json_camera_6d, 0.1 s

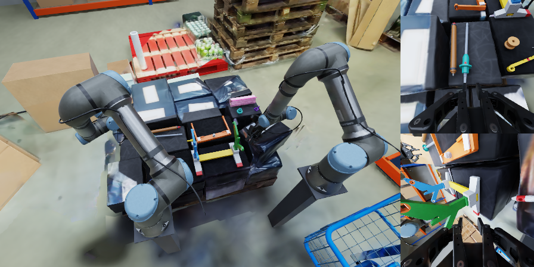R 314 50 1279, -62 78 4, 63 46 63, 41. L -444 18 1350, 44 48 76, 18 78 -60, 28. Camera 1146, -1 -61 -79
{"right": {"position": [0.314, 0.050, 1.279], "rotation": [-0.475, -0.413, 0.777, 0.626, 0.463, 0.628], "gripper": 0.041}, "left": {"position": [-0.444, 0.018, 1.350], "rotation": [0.878, -0.402, -0.259, 0.183, 0.782, -0.595], "gripper": 0.028}}

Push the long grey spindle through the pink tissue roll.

{"right": {"position": [0.314, 0.051, 1.279], "rotation": [-0.474, -0.413, 0.778, 0.626, 0.463, 0.628], "gripper": 0.041}, "left": {"position": [-0.446, 0.015, 1.353], "rotation": [0.880, -0.392, -0.266, 0.169, 0.784, -0.597], "gripper": 0.028}}
